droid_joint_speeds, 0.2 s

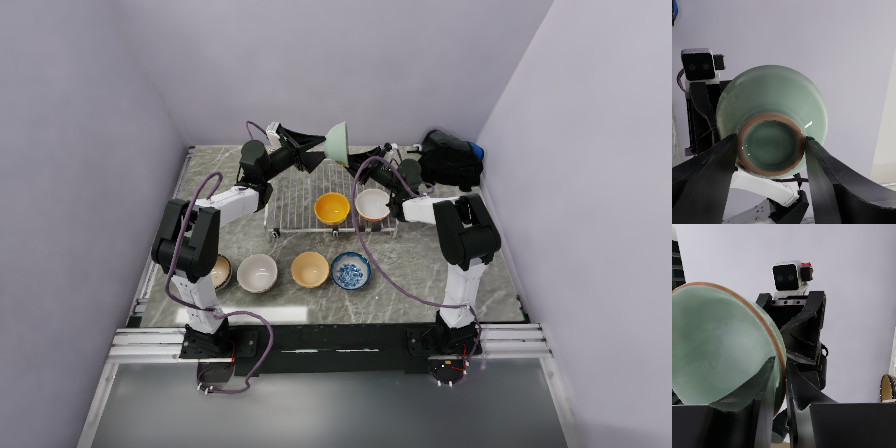R joints 16 116 63 66 -38 106, 448 -37 250, 56 81 19, -1 23 -97, 9. L joints -18 110 70 50 37 -99, 455 28 292, 57 -81 14, -2 15 99, 55. Camera -123 9 855, 51 -2 -86, -2 -100 2

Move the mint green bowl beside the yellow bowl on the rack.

[0.01, -0.01, -0.01, 0.00, 0.01, 0.00, 0.98, 0.01, 0.00, -0.01, 0.00, 0.01, 0.03, 0.50]
